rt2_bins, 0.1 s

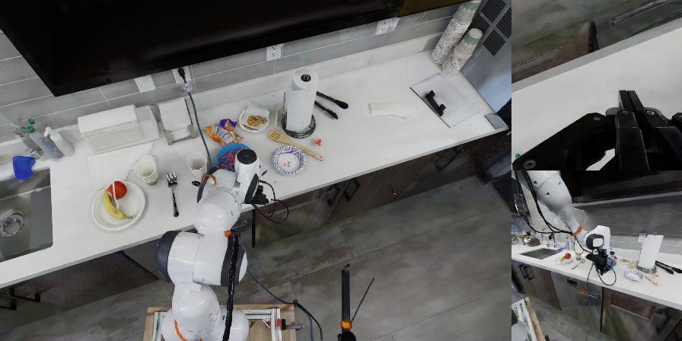R 517 -122 55, 1 0 -100, 7 100 0, 4. Camera -52 -147 1360, 47 -1 -88, -1 -100 0

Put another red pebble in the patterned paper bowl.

0 134 122 129 128 128 128 255
